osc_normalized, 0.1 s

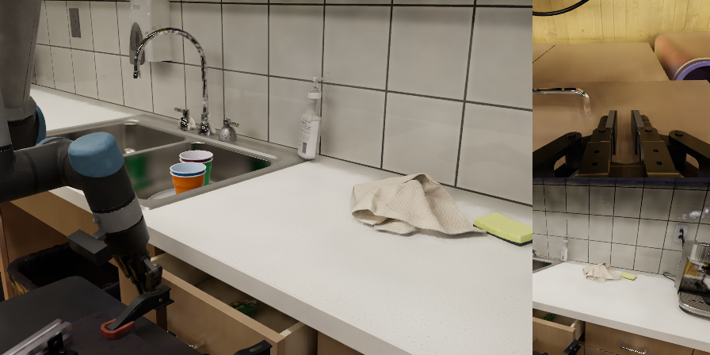R 226 -331 -77, 26 0 -96, 0 100 0, 14. Camera -258 -1106 429, 68 67 -31, 70 -71 0

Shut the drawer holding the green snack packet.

[0.054, 0.000, -0.015, 0.002, -0.045, -0.004, 0.68]
